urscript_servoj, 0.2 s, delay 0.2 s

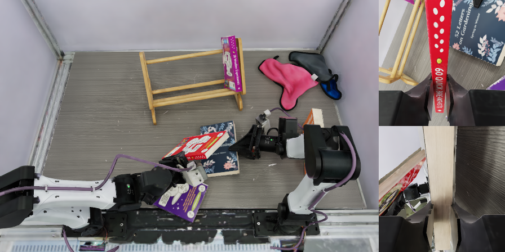R joints -4 98 25 19 -67 38, 244 -152 53, 29 91 -31, -8 -30 -95, 22. L joints -77 67 27 19 -34 30, 178 16 144, 71 -62 -32, -65 -42 -63, 16. Camera -173 -11 966, 49 1 -87, -1 -100 -2
servoj([-0.0619, 1.7043, 0.4364, 0.3395, -1.1678, 0.6683]) # right
rq_move(193) # right
servoj([-1.3480, 1.1722, 0.4664, 0.3261, -0.5958, 0.5178]) # left
rq_move(209) # left

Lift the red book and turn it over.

servoj([0.0270, 1.5858, 0.5052, 0.1133, -0.9294, 0.5446]) # right
rq_move(135) # right
servoj([-1.1602, 1.1050, 0.4137, 0.6274, -0.2558, 0.3883]) # left
rq_move(255) # left
